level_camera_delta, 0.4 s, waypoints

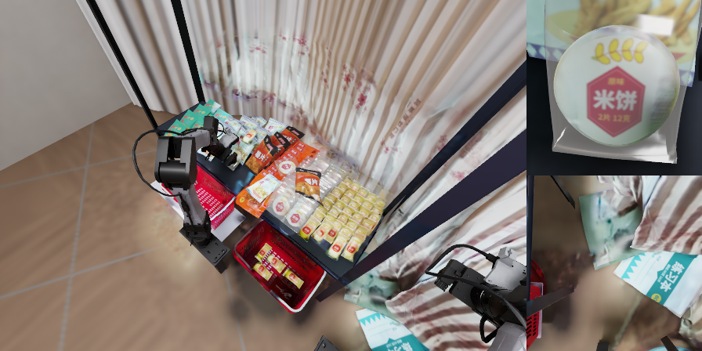R 451 561 89, 29 89 35, 75 1 -66, 94. L -167 795 689, 28 88 38, 74 6 -67, 93. Camera 867, 0 81 59, 100 0 0

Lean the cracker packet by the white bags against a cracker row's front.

R500500500 L522545526491505503501
